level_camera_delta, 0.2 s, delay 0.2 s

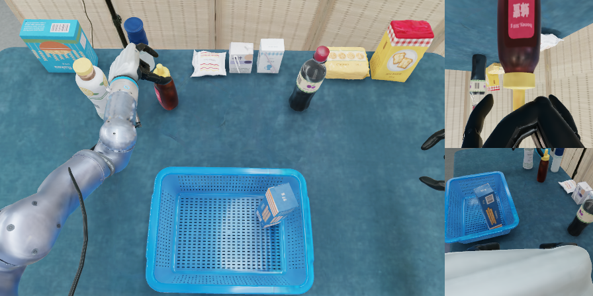R 363 526 182, -75 62 22, 28 0 96, 53, tips -14 89 124, -27 133 142, -29 79 90, -40 82 72, -55 80 61. L -136 666 473, 79 46 41, -47 1 88, 73, tips 18 83 129, 34 143 140, 32 78 86, 43 81 68, 57 78 58. Camera 832, 2 93 37, 100 -2 0

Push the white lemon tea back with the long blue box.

R500500500500500500504t500500500i500500500 L541438461497530512507t500500500i500500500
